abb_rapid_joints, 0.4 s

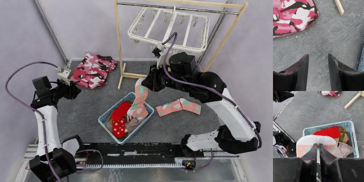R joints 55 72 105 -58 6 22, 180 -46 424, 59 70 -42, 63 -71 -30, 4. L joints 24 53 52 -35 43 27, 278 312 237, 81 -39 -43, -43 -90 1, 32. Camera -193 1 891, 57 -2 -82, -1 -100 2
T_ROB_R: MoveAbsJ [55.5,71.7,105.2,-58.4,5.8,21.7], vmax, fine, tool0;
T_ROB_R: g_MoveTo 3.9;
T_ROB_L: MoveAbsJ [24.2,52.9,51.8,-35.2,43.1,26.9], vmax, fine, tool0;
T_ROB_L: g_MoveTo 32.1;

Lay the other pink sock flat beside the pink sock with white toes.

T_ROB_R: MoveAbsJ [55.7,64.0,106.4,-68.4,12.4,25.5], vmax, fine, tool0;
T_ROB_R: g_MoveTo 0.0;
T_ROB_L: g_MoveTo 31.4;
